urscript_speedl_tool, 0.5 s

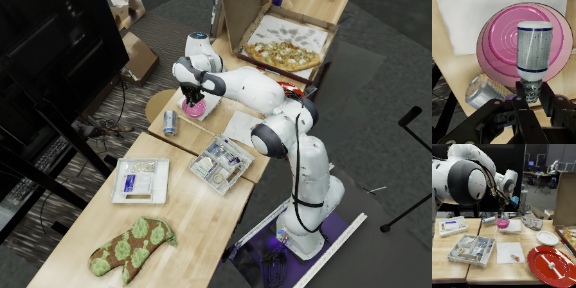R -118 1042 758, -16 97 -19, 74 -1 -67, 23. Camera 1169, 0 89 46, 100 0 0

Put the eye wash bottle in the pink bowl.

speedl(in_tool([0.018, -0.003, 0.072, 0.00, 0.00, 0.00]), a=5)
rq_move(255)
